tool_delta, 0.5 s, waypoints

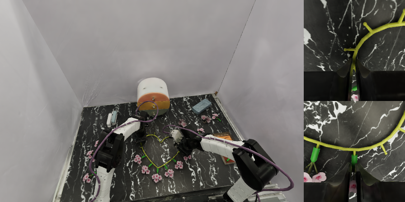R 163 863 392, -38 89 25, 56 1 83, 9. L -91 878 459, -1 99 12, 99 -1 12, 5. Camera 892, -2 72 70, 100 3 0

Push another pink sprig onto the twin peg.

R505501498499500504513 L504500480500501500518
